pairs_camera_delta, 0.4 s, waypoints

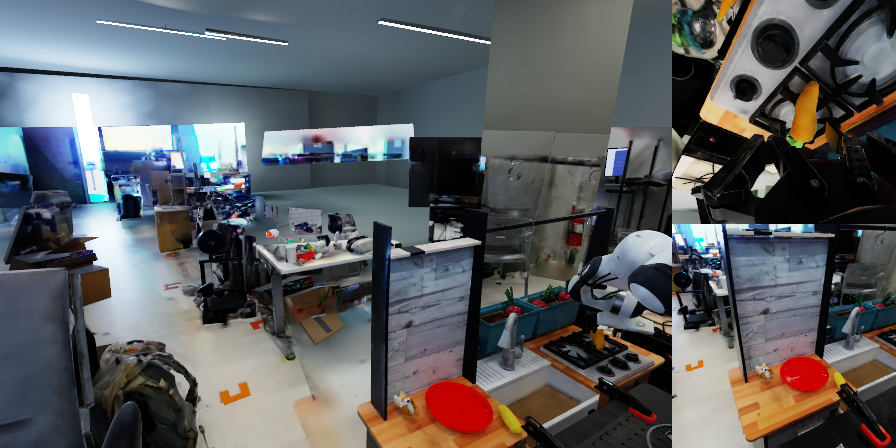R 962 386 1156, 22 78 58, -89 -8 45, 53. Camera 841, 0 -97 -23

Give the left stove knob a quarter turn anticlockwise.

position x=-69 y=+35 z=-107 rotation rx=-23.5 ry=-6.6 rz=+11.2 grip=-1
